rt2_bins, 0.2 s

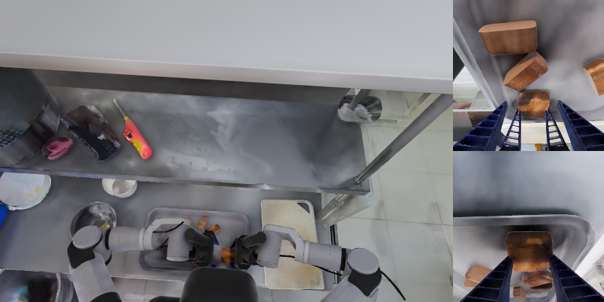R 258 -56 21, 0 34 -94, -100 0 0, 50. L 256 4 45, 0 -35 -94, 100 0 0, 76. Camera 79 -28 1237, 47 2 -88, 6 -100 2

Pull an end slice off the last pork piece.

0 128 128 128 128 128 128 140 128 117 124 129 129 122 65
